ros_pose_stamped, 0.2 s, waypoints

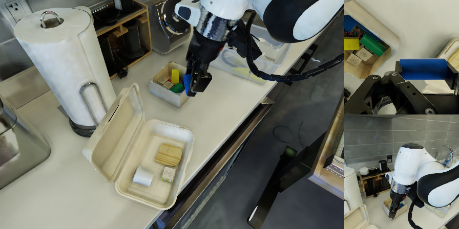R 501 383 147, 17 14 -97, -71 71 -2, 60. Camera 284 728 555, 38 -46 -80, -78 -63 0
pose: {position: {x: 0.5012, y: 0.3831, z: 0.1472}, orientation: {x: -0.381, y: 0.918, z: 0.033, w: 0.107}}
gripper: {position: 0.0602}

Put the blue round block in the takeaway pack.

pose: {position: {x: 0.5030, y: 0.4737, z: 0.1331}, orientation: {x: -0.244, y: 0.961, z: 0.031, w: 0.125}}
gripper: {position: 0.0195}
